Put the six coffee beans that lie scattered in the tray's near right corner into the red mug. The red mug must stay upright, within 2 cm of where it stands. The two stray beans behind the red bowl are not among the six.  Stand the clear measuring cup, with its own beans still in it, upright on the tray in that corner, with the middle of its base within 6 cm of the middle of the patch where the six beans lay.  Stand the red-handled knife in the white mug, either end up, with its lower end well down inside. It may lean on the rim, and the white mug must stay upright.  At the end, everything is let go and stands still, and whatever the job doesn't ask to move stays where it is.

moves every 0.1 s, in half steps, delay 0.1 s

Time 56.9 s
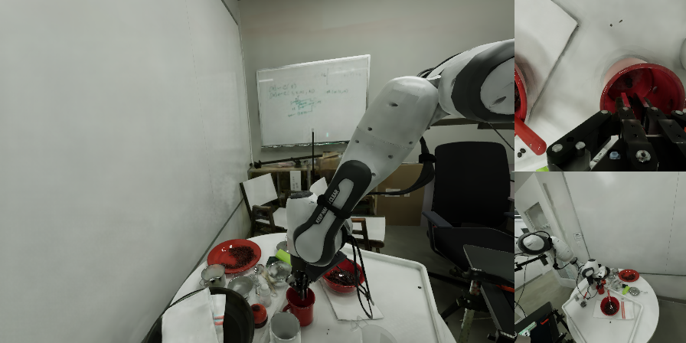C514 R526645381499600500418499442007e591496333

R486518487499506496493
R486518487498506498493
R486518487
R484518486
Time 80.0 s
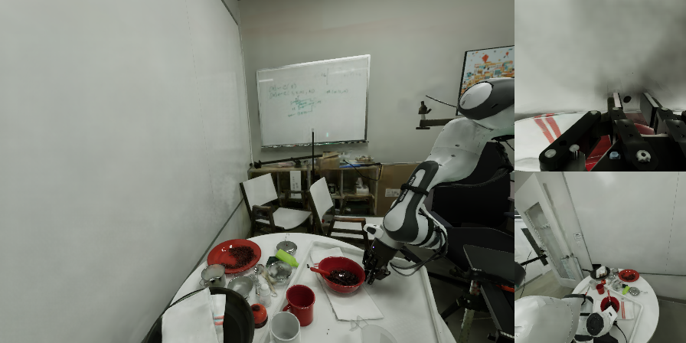C514 R591660411457590499501499400024e664509385

R497498503
hold
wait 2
R498496502
R498496500500502500476
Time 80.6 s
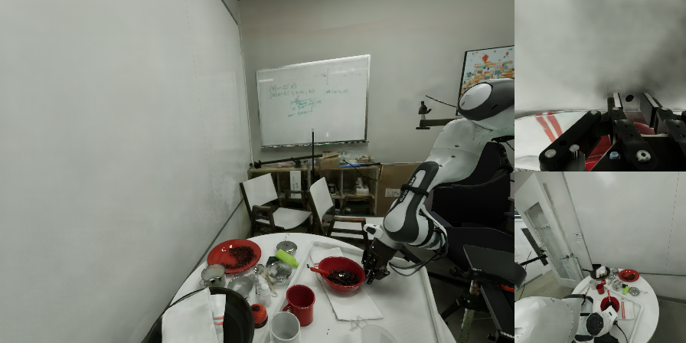C514 R591660411456590499502500400024e664510386

R500496500500502500476
R500492500500502500479
R502492500500502500488
R502486498500502500494
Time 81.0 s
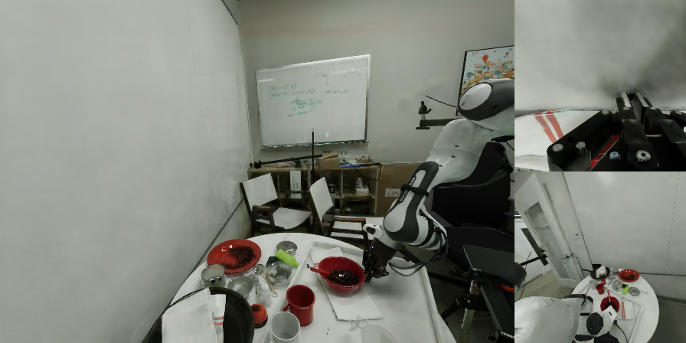C514 R590660411456590499502500400006e664510386

R502486498500502500494
R506480499498502500494
R511472498
R525444499
R537418498
R534390495
R530374486
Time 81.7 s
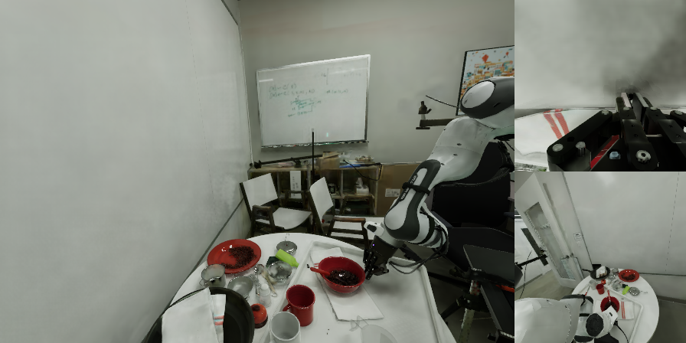C514 R592657413455590501500501400006e666507385

R514346472
R504326464495496495494
R506360460495496493494
R482376441493502486494
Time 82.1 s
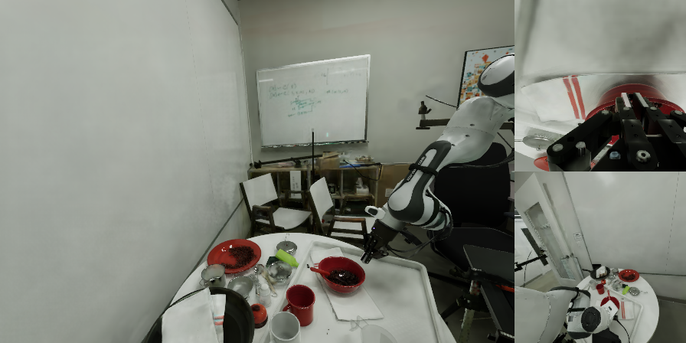C514 R590640416453588503499503400006e670495380

R455394425490508479494
R434424418489512477494
R423448420491514474494
R427468429492516472494
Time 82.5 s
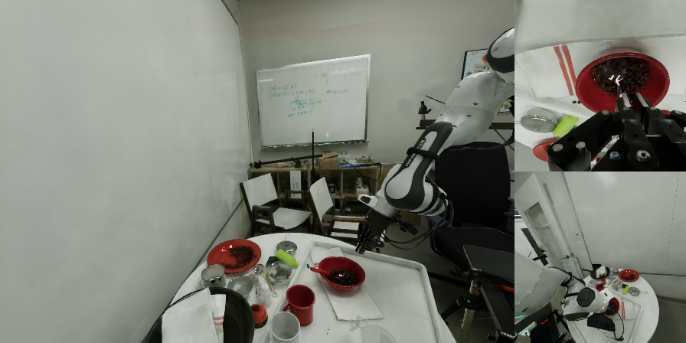C514 R581628409457590502496500400006e661482373

R456478448495514476494
R458482458494516478494
R456486466494518478494
R448492464493520476494
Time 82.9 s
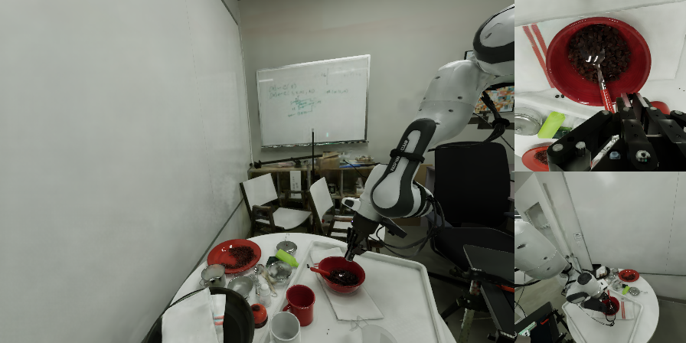C514 R569628401466594502489498401006e640477366

R452488467494518480494
R442486463494518482494
R441486461494520482494
R437488460492522480494
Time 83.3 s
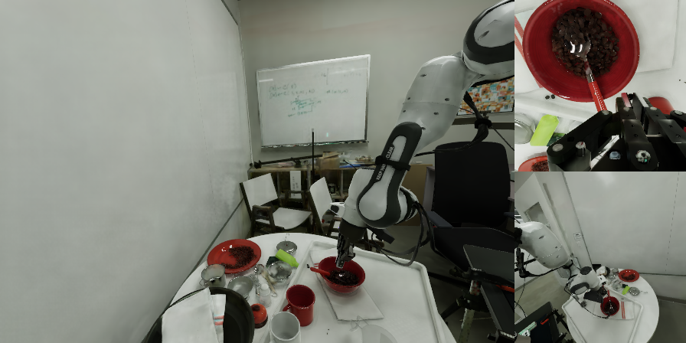C514 R559630396474596503482498402006e625477358

R446488464494518482494
R440488463493518484494
R437494462491520484494
R431500461490522481494
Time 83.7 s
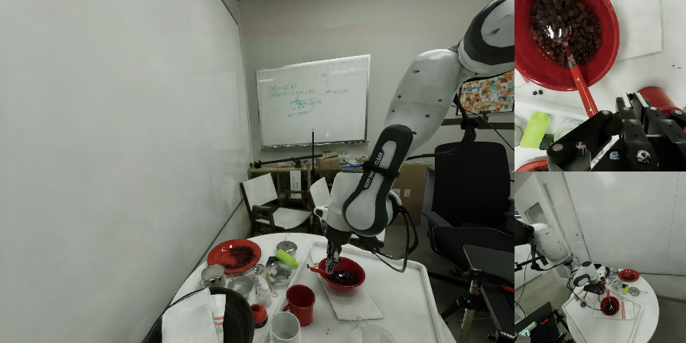C514 R548630391482598504475499403006e613478349

R442504465491520484494
R436508464491520484494
R435512462491522484494
R427512460492524482494
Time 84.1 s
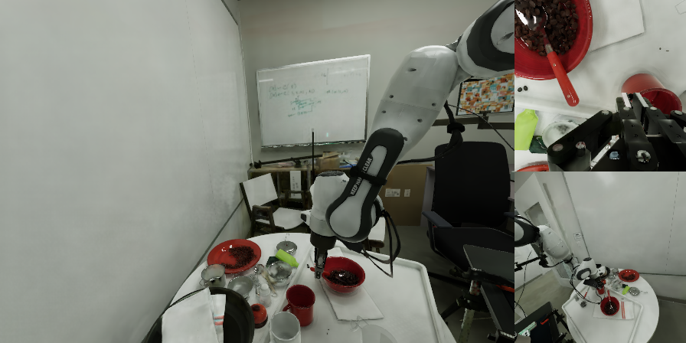C514 R538631386489599503468500405006e604481341

R438508466491520484494
R447530470493516486494
R461546480492514488494
R473558484492512490494
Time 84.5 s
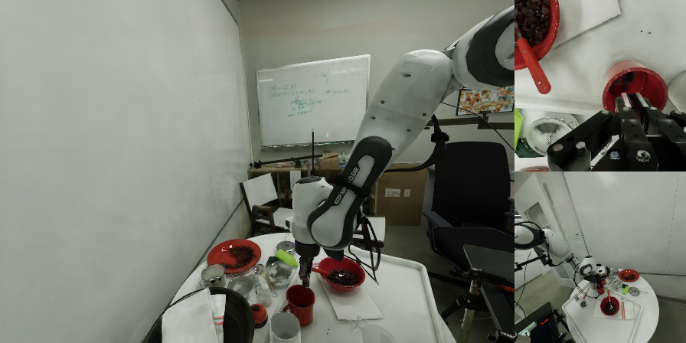C514 R528634381496600503461501408006e597486336

R478556487494510491494
R486540491493510492494
R492530490493508494494
R496522491493506494494
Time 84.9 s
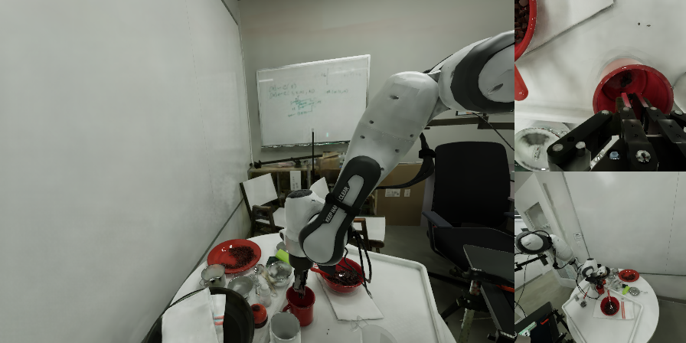C514 R524643380498600502459501409006e593494336

R502516492493506494494
R502514490495506497494
R504512491495506497494
R504510491495506497494
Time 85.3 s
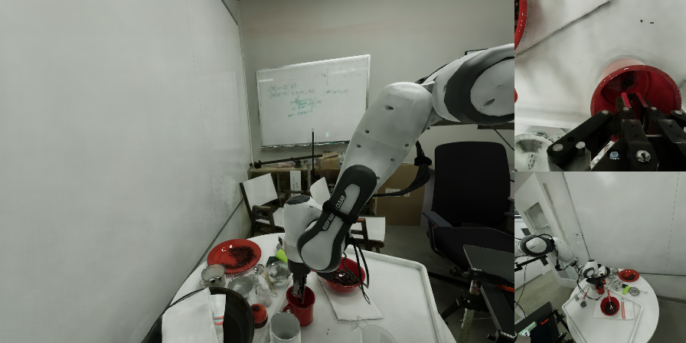C514 R524647380499600502459502409006e591498337

R502510490495506497494
R502508492494506499494
R500502492494506499494
R500498492494506499494
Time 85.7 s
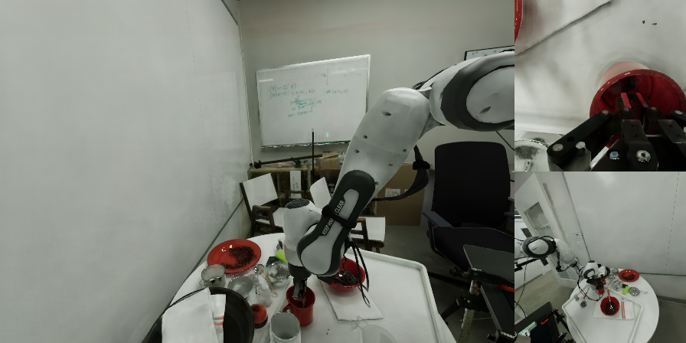C514 R524650380500600502459502409006e590500337

R500494492494506499494
R502492490494506499494
R502490490494506499494
R502490490494506499494
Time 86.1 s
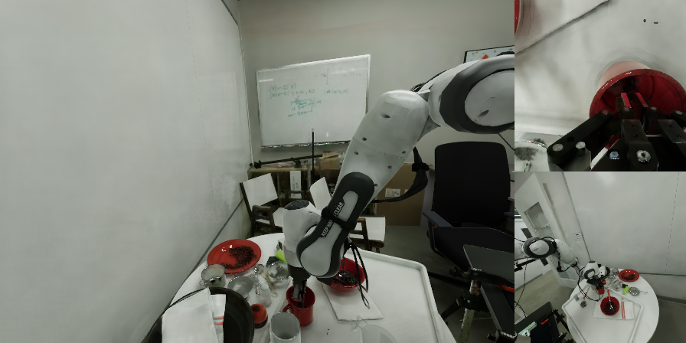C514 R524651380500600502459502409006e590501337

R502490490494506499494
R504490491494506499494
R504490491
R504490493
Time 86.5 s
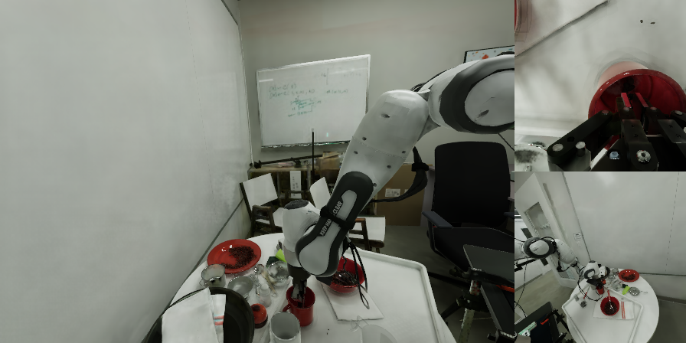C514 R524650380500600501456501410006e590501337

R501492494
R501492496
R503494497
R504498499
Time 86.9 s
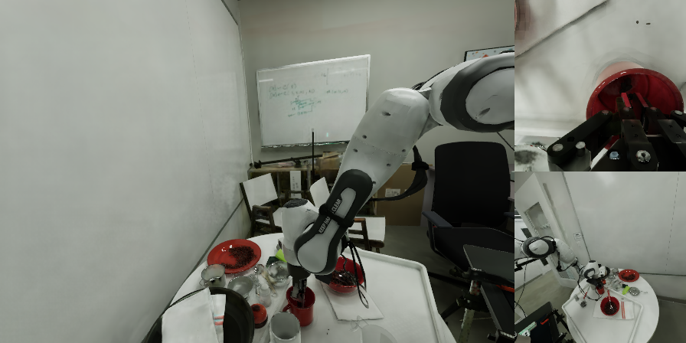C514 R524650379500600500456500410006e590501337

R504500499
R506500499
R506500499
R504500499
hold
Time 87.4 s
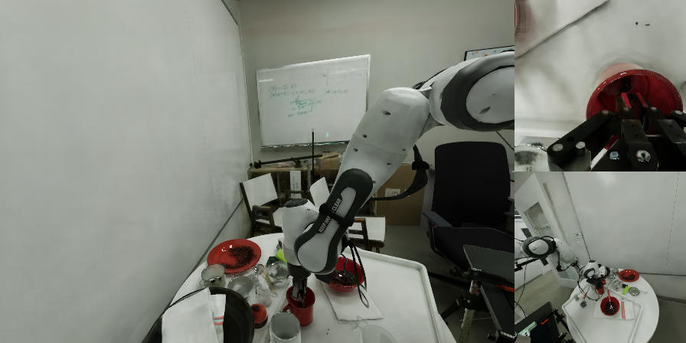C514 R524649379501600499456500410006e590500337

hold
hold
hold
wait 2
R500500502502498500518
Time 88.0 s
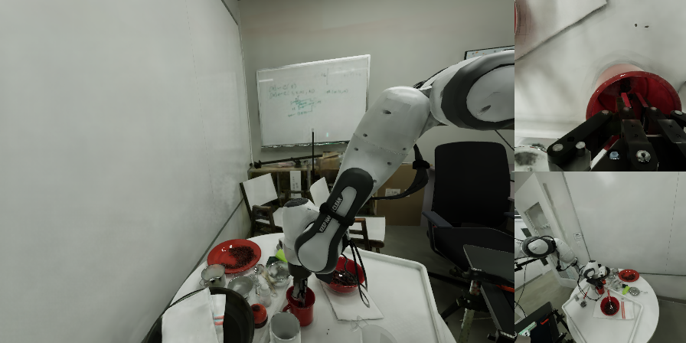C514 R524649379501600499455500410006e591500337

R500498502502498500518
R500474502502498500518
R500450502502498500509
R511418486502504500500
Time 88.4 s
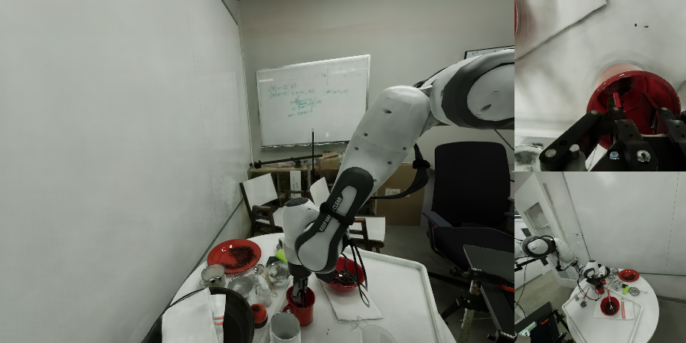C514 R524648379500600499455499411024e591498337

R525396469502508498500
R547414444503518497500
R563438423504528493500
R571466417504532493500
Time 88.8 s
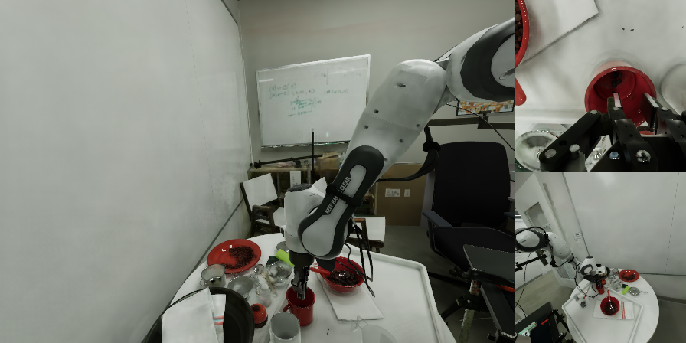C514 R526636375499600500451499413025e595489333

R571482415506534493510
R568488420507536495510
R564488428509536496508
R562486429509538498500
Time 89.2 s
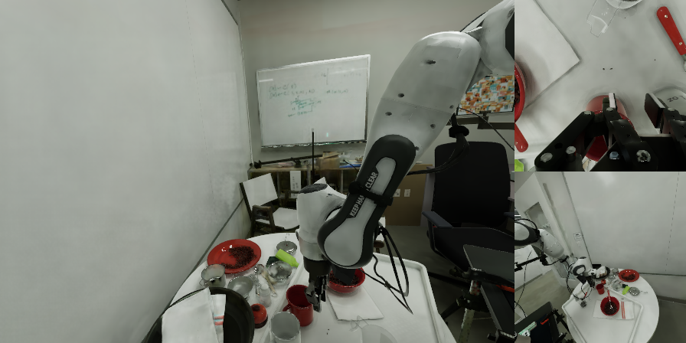C514 R535634362503600500438502421035e597481325

R560482431509538498500
R557482432509538498500
R555482436509536498500
R547482443508532500500
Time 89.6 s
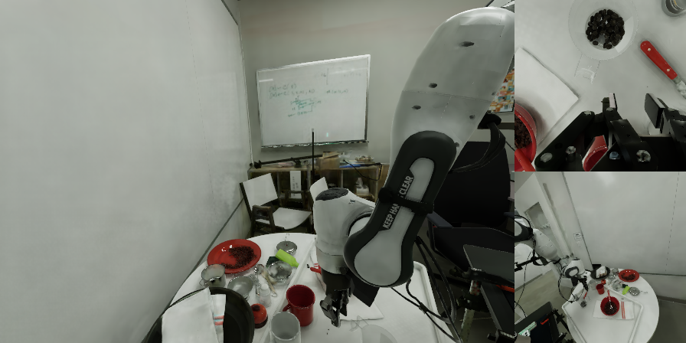C514 R545633350506600501425505434035e599476317

R539484451508528500500
R530486463506524501500
R524486472506520501500
R513488486505514503500
